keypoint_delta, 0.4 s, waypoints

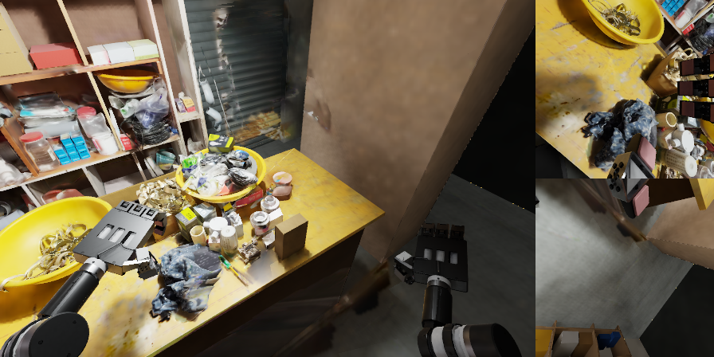R 458 682 418, -21 62 76, 97 6 21, 117, tips -37 85 167, 69 210 227, 67 239 202, 64 257 170. L -326 594 417, 71 60 38, 56 -15 -81, 88, tips -27 -97 158, 2 -187 192, -5 -211 167, -4 -230 138. Base. Camera 825, 0 62 78, 100 0 0

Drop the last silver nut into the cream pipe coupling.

R500500500500500500500500500t499500499i500500500m500500500r499500500 L487502444496503505501499498t500500500i500500500m501499500r500500500 B500500500
